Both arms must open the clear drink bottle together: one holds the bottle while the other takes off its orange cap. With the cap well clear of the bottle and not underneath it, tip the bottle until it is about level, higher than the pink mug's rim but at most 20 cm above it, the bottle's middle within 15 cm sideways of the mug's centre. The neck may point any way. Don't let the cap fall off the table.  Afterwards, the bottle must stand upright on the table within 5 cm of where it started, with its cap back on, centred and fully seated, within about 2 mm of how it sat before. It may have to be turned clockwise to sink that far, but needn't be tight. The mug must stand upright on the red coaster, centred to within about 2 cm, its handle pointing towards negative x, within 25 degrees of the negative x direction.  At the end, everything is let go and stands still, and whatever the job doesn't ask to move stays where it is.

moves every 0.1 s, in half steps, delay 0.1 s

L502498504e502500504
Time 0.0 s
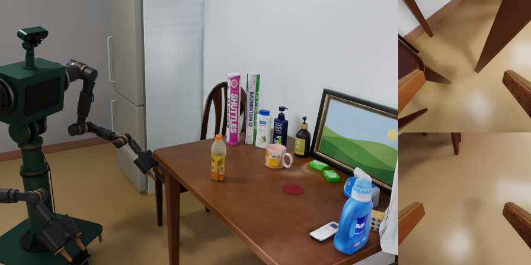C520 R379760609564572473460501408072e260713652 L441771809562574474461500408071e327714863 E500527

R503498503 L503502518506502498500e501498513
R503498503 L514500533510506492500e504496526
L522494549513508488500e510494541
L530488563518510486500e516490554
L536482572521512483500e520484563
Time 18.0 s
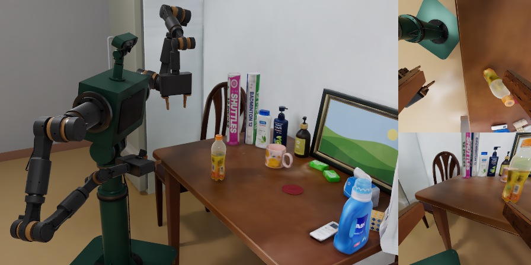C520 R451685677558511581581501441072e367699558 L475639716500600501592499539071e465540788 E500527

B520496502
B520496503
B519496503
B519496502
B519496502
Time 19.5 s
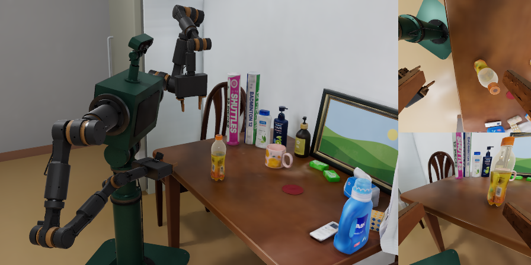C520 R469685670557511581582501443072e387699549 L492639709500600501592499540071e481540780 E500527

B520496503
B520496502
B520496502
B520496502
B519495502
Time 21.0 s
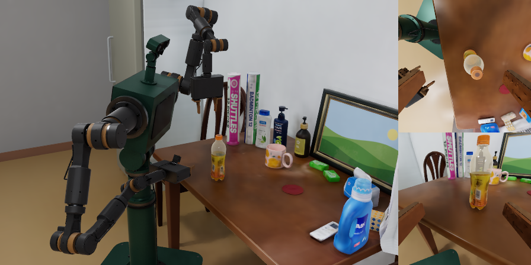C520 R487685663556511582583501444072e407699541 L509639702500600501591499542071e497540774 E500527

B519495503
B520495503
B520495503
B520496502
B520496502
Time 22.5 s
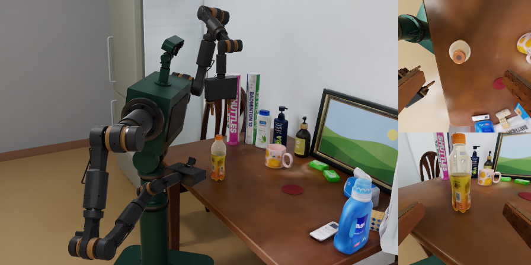C520 R502685657555511583584501445072e423699534 L523639697500600501590499543071e510540768 E503529

E626616
E579569
E520517
hold
hold
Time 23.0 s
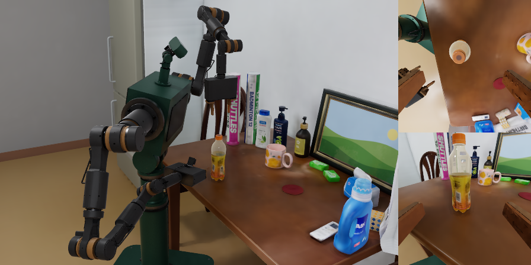C520 R502685657555511583584501445072e423699535 L523639697500600501590499543071e510540768 E525550

R503504507 L498506498500502500492
R507510514 L496512497500502500492
R516518532 L497528495
R523526547 L498540491
R528530554 L496548491
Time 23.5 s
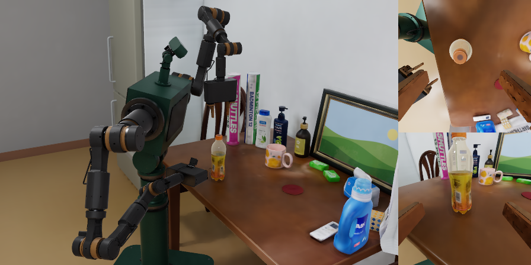C520 R504688662555511583584501445072e425702539 L523643696501600500591499542064e511540766 E525550

R529532559 L494550489
R525526550 L496542491
R521522539 L495534493
R513514527498500498500 L496524497500502502500
R507508516 L498514500
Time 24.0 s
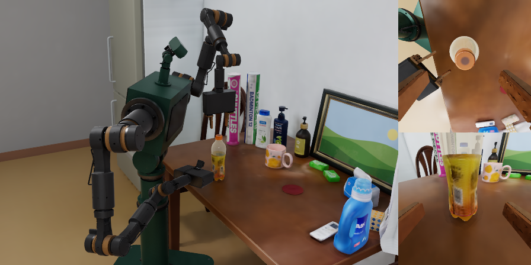C520 R511696675555511583583501445072e431708551 L522654693500600500591500542064e514542760 E525550

R503504507 L500506500
hold
hold
hold
R503500507 L500502500
R507502514 L500506500
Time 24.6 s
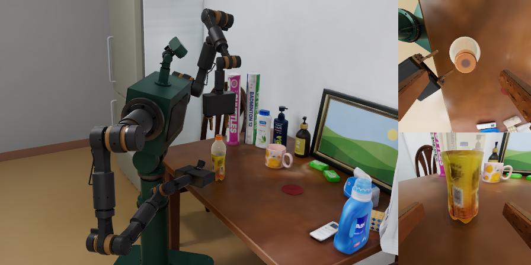C520 R512696676555511583583500445072e432709554 L521655693500600500591500541064e515543759 E525550

R515504527 L500514500
R523506539502502502500 L500522500
R528506546 L502528500
R529504551e538508544 L502532502502498500500
R526502544e538506536 L500532502
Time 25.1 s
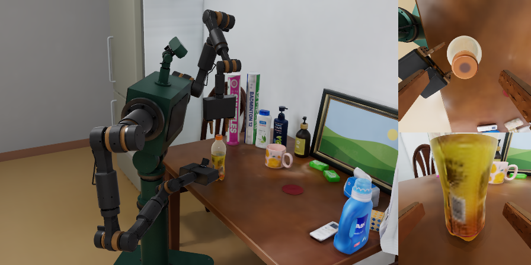C520 R517698686555511583583501444072e437711563 L522661693500600500591500541064e516544757 E525550

R524500535 L500530502
R519502526 L500522502
R514502521 L500518500
R507500514 L500512500
R504498509 L500506502
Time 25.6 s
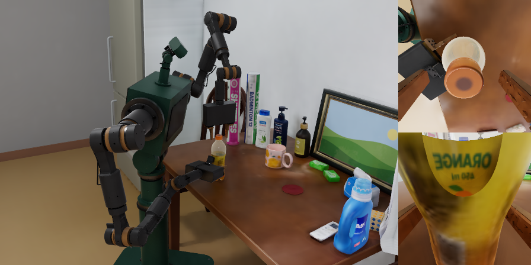C520 R522699693555511583583501444072e443712570 L522667693500600500591500542064e518545753 E525550

R503500505
hold
hold
hold
R500500500500500500494
R500500498500500500494
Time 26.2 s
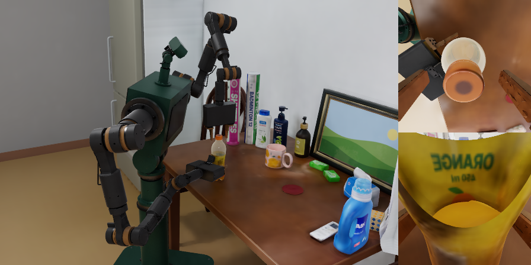C520 R523699694555511583583501444071e444712571 L522667693500600500591500542064e518546753 E525550

R500500500500500500488
R500500500500500500488
R500500500500500500488
R500500500500500500488
R500500500500500500488
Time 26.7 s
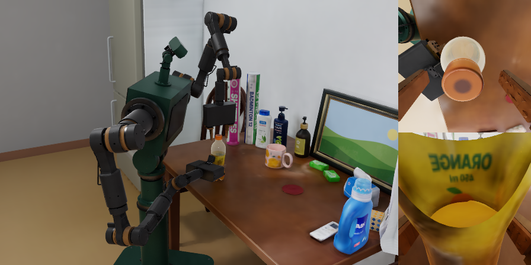C520 R523699694555511582583501444057e444712571 L522667693500600500591500542064e518546753 E525550

R500500500500500500494
R500500500500500500494
R500500500500500500494
R500500500500500500504
hold
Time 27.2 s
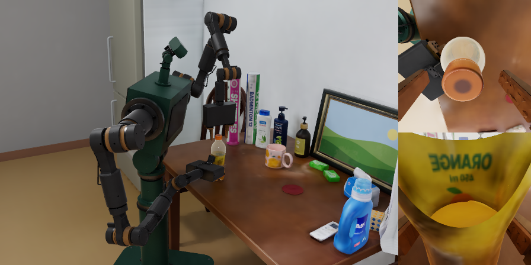C520 R523699694555511582583501444057e444712571 L522667693500600500591500542064e518546753 E525550

hold
L500502500500500498495
L498502500500500498495
L498500500500500500490
L500500500500500500490
L500500500500500500490
L500500500500500500490
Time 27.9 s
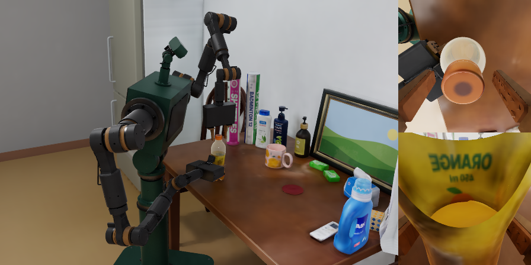C520 R523699694555511582583501444057e444712571 L522668693500600501591500542050e518546752 E525550

L500500500500500500490
L500500500500500500490
L500500500500500500490
L500500500500500500490
L500500500500500500490
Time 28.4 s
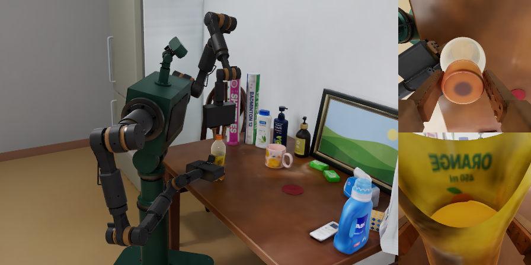C520 R523699694555511582583501444057e444712571 L522668693500600501591500542032e518546752 E525550

L500500500500500500490
L500500500500500500495
L500500500500482500495
L500500502500464500495
L500500502500438500505
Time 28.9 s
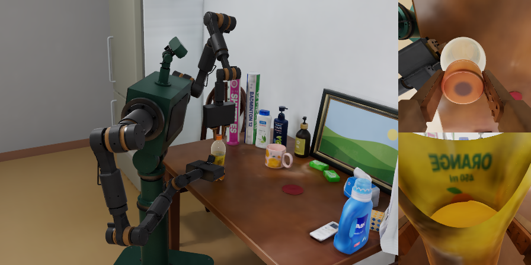C520 R523699694555511583583501444057e444712571 L522668693500600501586500550031e516545751 E525550

L502500500500416500500
L502500500502406498500
L502500502502402498500
L504500503500406498500
L504498503500412498500
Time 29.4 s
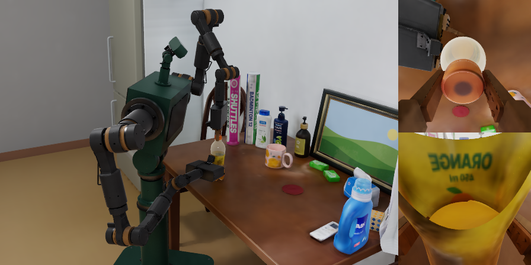C520 R523699694555511583583501444057e444712571 L521668693499600501518499598031e502542745 E525550

L502496502500434498500
L502496502500452498500
L502492500500464500500
L502488500500472500500
L502480500500486500500
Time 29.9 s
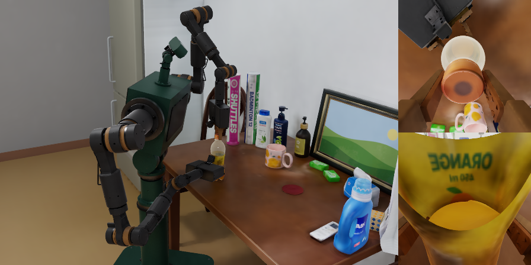C520 R523699694555511583583501444057e444712571 L521666693499600500465499594031e491541741 E525550

L502474500
L500474500
L500474498
L500482498
L502490500
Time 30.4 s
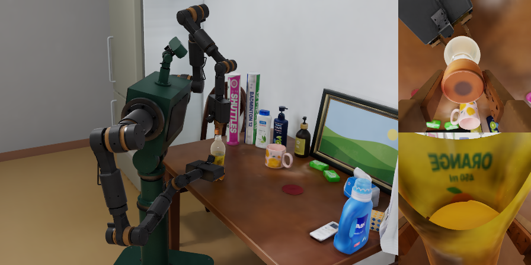C520 R523699694555511583583501444057e444712571 L521661693499600501462499592031e487540743 E525550

L502494500
hold
hold
hold
L500492500
L500482500
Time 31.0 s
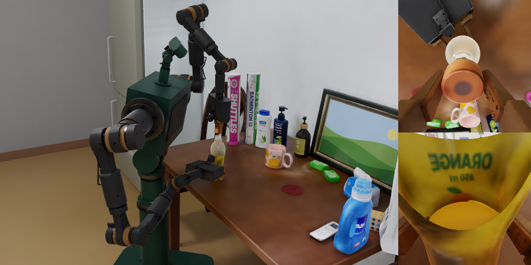C520 R523699694555511583583501444057e444712571 L521659693499600501462499592031e486540744 E525550

R500492500 L498460500
R500484500502500502500 L496440499
R500468500503498505500 L477440502
R500450500505498507500 L454448505
R517440520512498521500 L454464507
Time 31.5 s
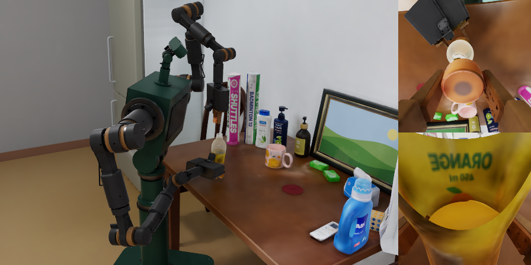C520 R523695694555512583583505444057e449711571 L518647694499600501461499592031e481538750 E525550

R531438539522496535500 L460476506
R546448554527496540500 L471486504
R557468562528496546500 L484492501
R558478567527496548500 L494496501
R560480567527496548500
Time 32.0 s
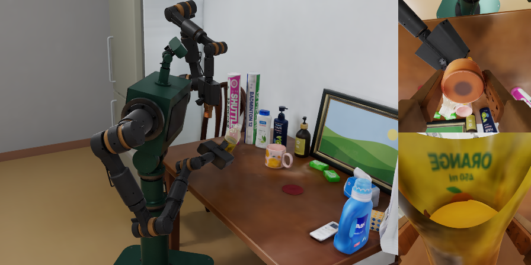C520 R534684707547513587574548453057e466707582 L510642695499600501461499592031e473537755 E525550

R560478567529496549500
R560480567527496548500
R560482567527496550500
R560480567527496548500e547458560
R557480564526496546500e548452556
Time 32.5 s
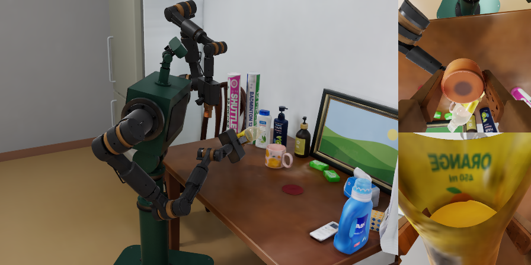C520 R550679725538509592541587474057e481698598 L510642695499600501461499592031e473537755 E525550

R555480562526498546500
R549484552523498539500
R542488545518498532500
R534492535513498525500
R525492529509498518500
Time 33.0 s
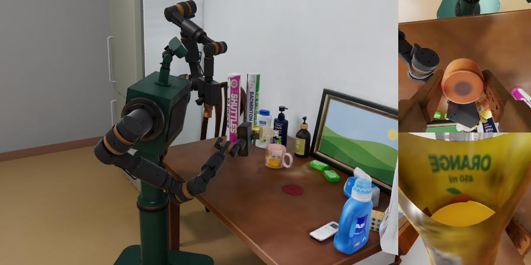C520 R563675740534502594503600497057e496682608 L510642695499600501461499592031e473537755 E525550

R517496518504498511500
R512498511501498504500e555422490
R505500505e534450494
hold
hold
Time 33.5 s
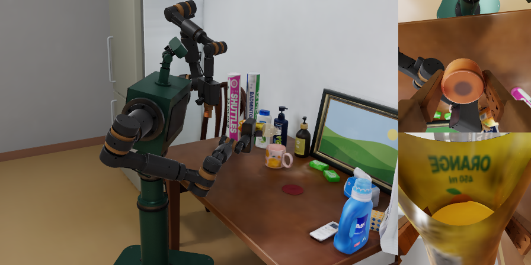C520 R566672744533500594496600501057e510665607 L510642695499600501461499592031e473537755 E525550

hold
hold
hold
hold
hold
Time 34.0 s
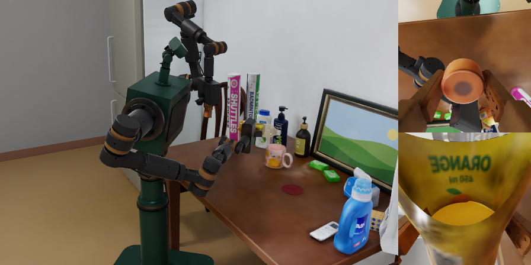C520 R566673744533501595496600501057e509666607 L510642695499600501461499592031e473537755 E525550

R495502493499500496500
R490502488496500491500
R477506473489502482500e396630520
R463510458484504470500e378638517
R454516434479508461500e387616492
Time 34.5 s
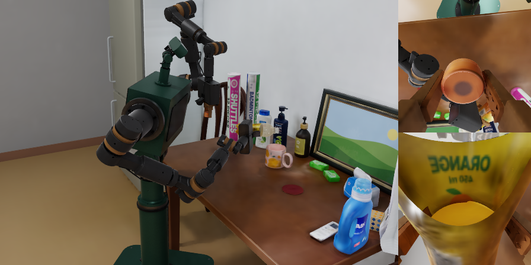C520 R562674741532503595509599493057e500679606 L510642695499600501461499592031e473537755 E525550

R443518427475506452500
R439520427474506448500
R435520428472506447500
R435520428470504447500
R435522426470504447500
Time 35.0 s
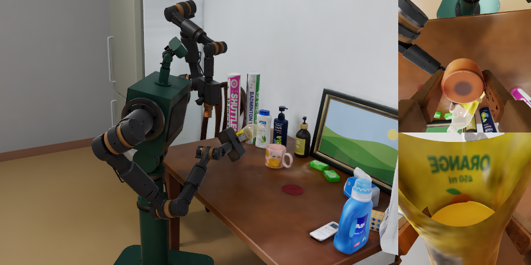C520 R546678721541510591554578467057e476701597 L510642695499600501461499592031e473537755 E525550

R435520426470504447500
R435522428469504449500
R435522428470504447500 L506504499
R435526428470504445500 L515506497
R452546445474504456500 L532514494
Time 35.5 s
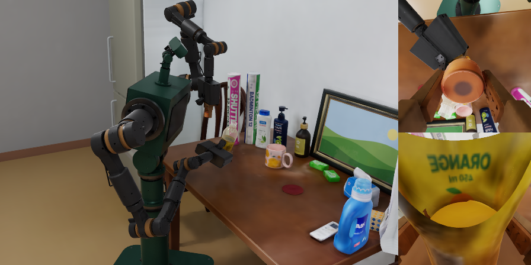C520 R529683701551512585581527448057e460709579 L510642695499600500461499592031e474537754 E525550

R468566465480504467500 L546522493
R485562483487502481500 L546538495
R495550495495500495500 L542550494
R500530500 L521550498
R502518500 L504546501
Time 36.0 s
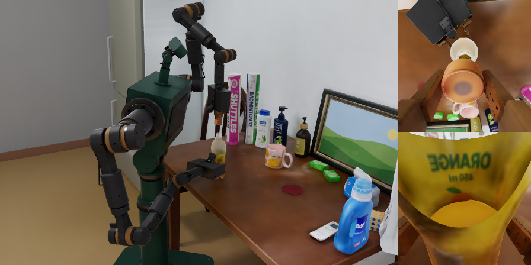C520 R523697694555512583583501445057e446712571 L521651693500600500461500592031e483538748 E525550

R500512500 L500536502
R500506500 L500528502
L500518500
L500510500
L500504500
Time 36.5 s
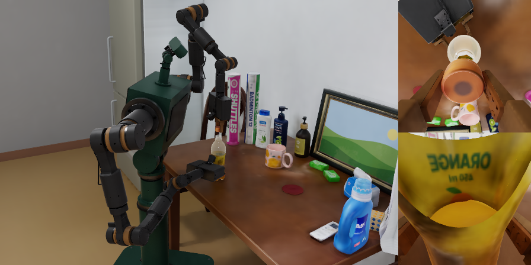C520 R523699694555511583583501445057e444712571 L522658693500600500461500592031e487540745 E525550

hold
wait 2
L498504500
L498508502
L498514502
L498518502
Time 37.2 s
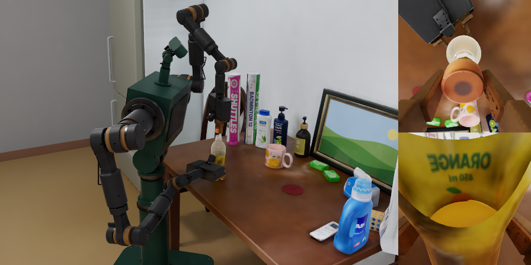C520 R523699694555511583583501445057e444712571 L522660694500600500461500592031e487540744 E525550

L498520502
L498520502
L500516502
L500514500
L500512500
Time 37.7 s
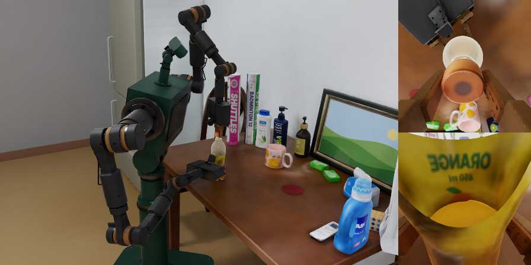C520 R523699694555511583583501445057e444712571 L522665694500600500461500592031e489541742 E525550

L500508500
L500506500
L500504502
hold
hold
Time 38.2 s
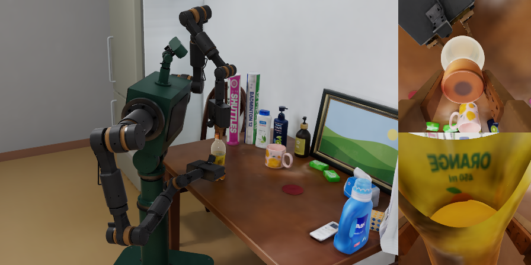C520 R523699694555511583583501445057e444712571 L522666694500600500461500592031e491541741 E525550

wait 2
L500500500500516500500
L500500500500532500500
L498500498500546500500
L498502498500558500500
L498502500500572502500
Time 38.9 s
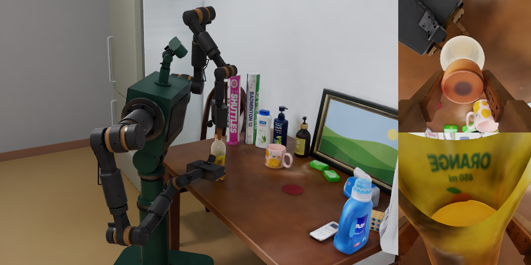C520 R523699695555511583584501445057e444712571 L522667694500600501489499599031e496541743 E525550

L498500500500584502500
L498502498500590502500
L498504500500586502500
L496504499500566500500
L496504497500546500500
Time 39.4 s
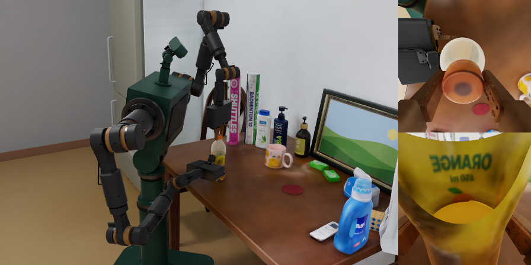C520 R523698695555511583583501445057e444712571 L522668694500600502562499579031e510543749 E525550

L498504500500524502500
hold
hold
L500498500
L500500500
L500500500
L500496500
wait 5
R500500500500500500516 L500500500500500500519
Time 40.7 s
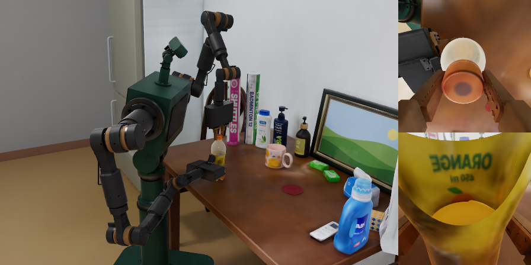C520 R523699694555511583583501445057e444712571 L522668694500600501573499568031e514544751 E525550

R500500500500500500516 L500500500500500500519
R500500500500500500509 L500500500500500500511
hold
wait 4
R495500493 L500492500
R493498486 L500484500
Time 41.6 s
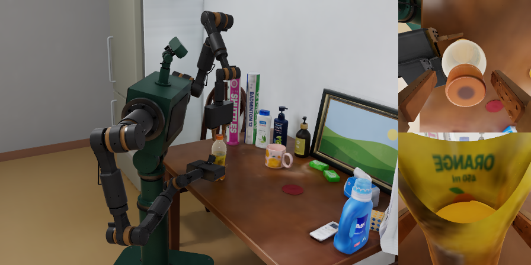C520 R523699694555511583583501445072e443712571 L521667694500600502573499568049e514544752 E525550

R481496472 L502468500
R473496460 L502452500
R462492443 L536452511498498500500
R455488432 L570456526498496500500
R452474425 L589476536500494500500
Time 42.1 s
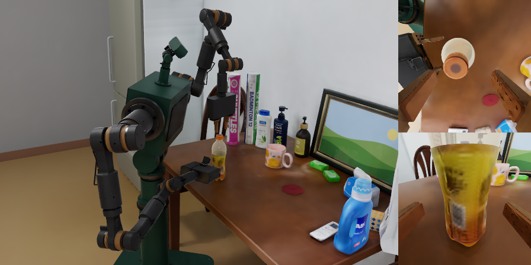C520 R516696684554510583584501445072e437711561 L526657696500600502573499568049e514543758 E525550

R449460420 L602494541500492500500
R453460427 L603514543500490500500
R459464439e477470430 L602528543500492500500
R467468452e485472444 L596542542500492502500
R475476462 L592552539498490502500
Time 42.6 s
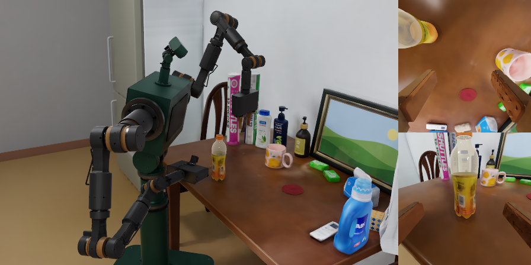C520 R504686665555511583583502445072e428704542 L553659708500600502568499573049e526547767 E525550

R484484476 L590552541500490502500
R491492484 L588552540500492502500
R495496493 L577548534500494500500
L567542530500494500500
L553532523500494500500
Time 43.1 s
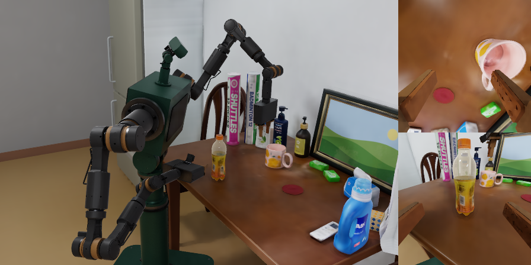C520 R501683660554511583584501445072e425701537 L577672717500600501563499578049e541557770 E525550

L539526518
L526516511
L517510507500498500500
L507504504
hold
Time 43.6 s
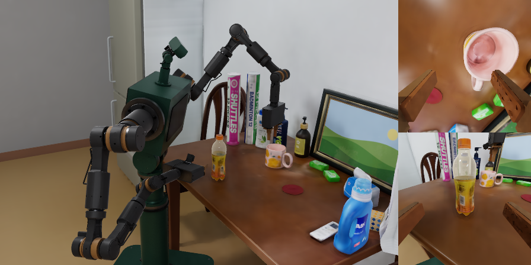C520 R501683660554511583584501445072e425701537 L585677721500600501561499579049e546562771 E525550

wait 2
L500510500500498500495
L502518502500498500495
L502536502
L502552500
L500558502
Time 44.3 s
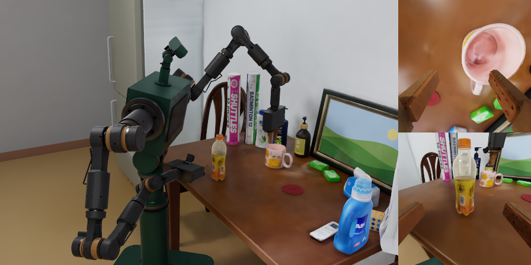C520 R501683660554511583584501445072e425701537 L586683721500600500560500580045e548564771 E525550

L498558502
L498550502
L498542502
L498532502
L498526500
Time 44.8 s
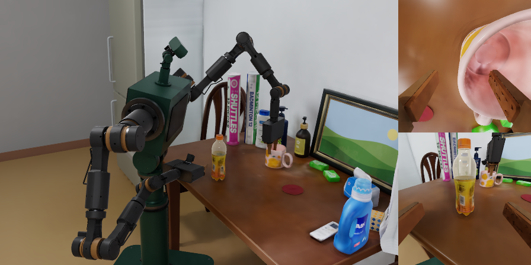C520 R501683660554511583584501445072e425701537 L586696721500600500560500580045e554571768 E525550

L500518500
L500510500
hold
hold
hold
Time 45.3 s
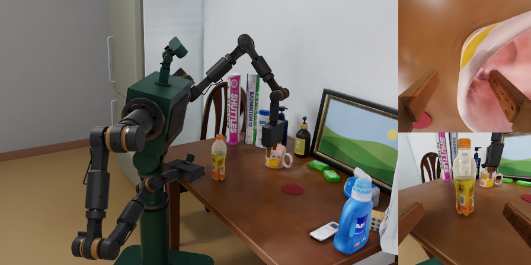C520 R501683660554511583584501445072e425701537 L586699721500600500560500580045e555573767 E525550

hold
L500500500500500502492
L500500502498500502492
L500500500498500500484
L500500500500500500484
L500500500500500500484
